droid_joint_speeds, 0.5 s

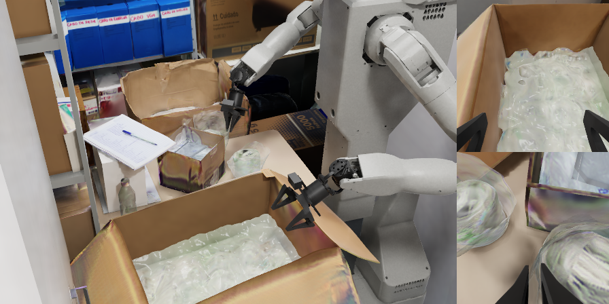R joints 22 -63 11 116 -26 -29 28, 399 -278 155, 36 51 -78, 83 -56 1, 11. L joints -37 39 17 -131 52 34 -22, 436 405 301, 86 8 -50, 9 -100 1, 89. Camera 905 1509 1391, -22 -78 -59, -96 27 0

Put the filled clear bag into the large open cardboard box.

[0.09, -0.05, -0.12, 0.09, -0.06, -0.04, -0.02, 1.00, 0.00, 0.00, 0.00, 0.00, 0.00, 0.00, 0.00, 0.01]
